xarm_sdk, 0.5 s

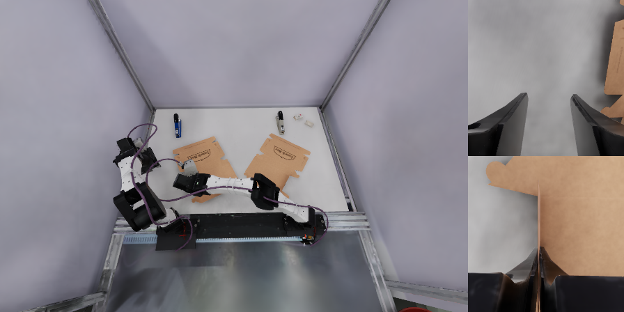R 198 229 45, 57 28 -77, 42 -91 -2, 2. L 276 431 109, 46 4 -89, 42 -89 18, 44. Camera -140 39 951, 49 -1 -87, -3 -100 0
right.set_servo_cartesian([197.9, 228.9, 44.7, -178.3, -39.5, 23.9])
right.set_gripper_position(16)
left.set_servo_cartesian([276.2, 430.8, 109.0, 168.7, -25.3, 30.4])
left.set_gripper_position(405)

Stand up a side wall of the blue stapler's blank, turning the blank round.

right.set_servo_cartesian([197.8, 227.7, 47.3, -178.0, -39.5, 23.7])
right.set_gripper_position(0)
left.set_servo_cartesian([276.2, 430.9, 109.0, 168.7, -25.2, 30.4])
left.set_gripper_position(409)
